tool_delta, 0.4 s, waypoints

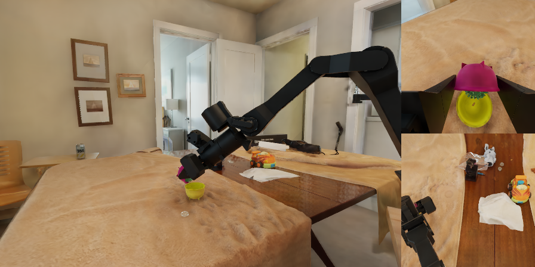R -42 177 584, -72 61 33, 42 0 91, 56. Camera 257, 0 10 99, 100 1 0

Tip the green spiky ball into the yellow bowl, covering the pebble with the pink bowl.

R497500494500527501497
